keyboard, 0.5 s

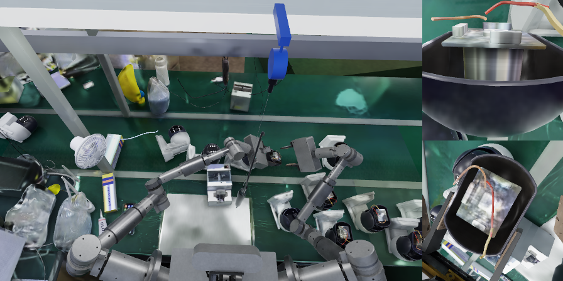R 371 1086 625, -47 80 38, 29 54 -79, 78. L 305 1126 644, 75 65 14, 14 5 -99, 73. Camera 1376, 0 83 55, 100 -1 0

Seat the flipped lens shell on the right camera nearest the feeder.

R> d8 f1 s7 i31 q38 l11 L> d1 r1 k38 q34 l7 x11
